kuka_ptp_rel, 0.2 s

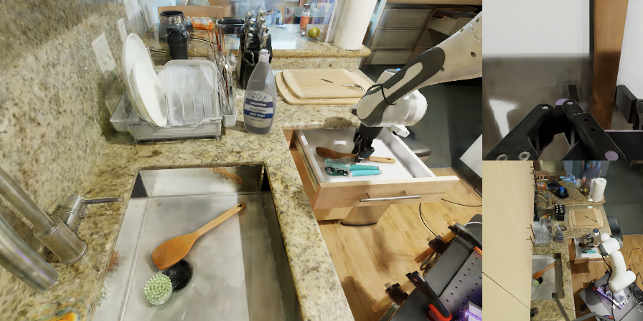R joints -5 40 -12 -114 19 153 -83, 564 -192 58, 0 0 -100, -77 64 0, 45. Camera 275 599 670, 59 -44 -68, -58 -82 3

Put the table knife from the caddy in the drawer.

PTP_REL {A1 0.19, A2 -0.43, A3 -0.14, A4 -0.36, A5 -0.28, A6 0.12, A7 -0.12}
GRIP(44.0)
